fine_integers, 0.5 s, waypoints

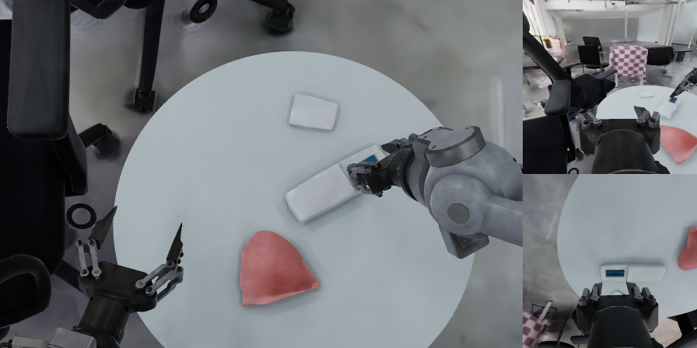R 422 -207 45, 44 17 -88, -35 94 0, 55. L 368 92 123, 84 -40 -37, -43 -90 -1, 83. Camera 107 -2 1051, 30 -5 -95, -18 -98 0
42176,-20687,4538,-4757,26126,1208,5501,36834,9241,12255,23561,-5342,16044,8327

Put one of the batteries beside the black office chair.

41711,-20488,4374,-4628,26194,1179,5336,35809,16433,13905,24852,-2165,17369,8980
